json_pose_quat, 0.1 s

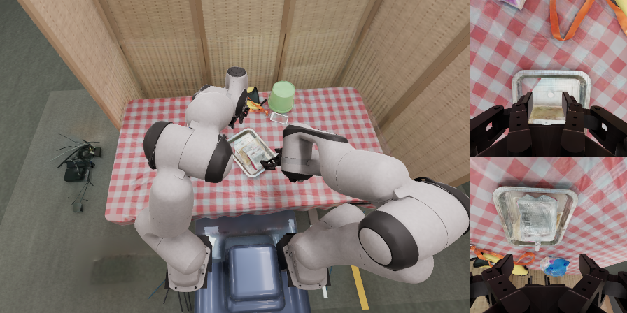R 366 -108 174, 48 50 -72, -66 75 7, 85. L 562 32 149, 0 0 -100, 57 -82 0, 38. Camera -134 43 1132, 46 0 -89, -2 -100 -1
{"right": {"position": [0.366, -0.108, 0.174], "rotation": [0.337, -0.315, 0.872, 0.164], "gripper": 0.085}, "left": {"position": [0.562, 0.032, 0.149], "rotation": [0.001, -0.954, -0.299, 0.000], "gripper": 0.038}}

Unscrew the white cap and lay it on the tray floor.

{"right": {"position": [0.366, -0.108, 0.176], "rotation": [0.339, -0.315, 0.871, 0.163]}, "left": {"position": [0.564, 0.033, 0.149], "rotation": [0.002, -0.953, -0.303, 0.000]}}
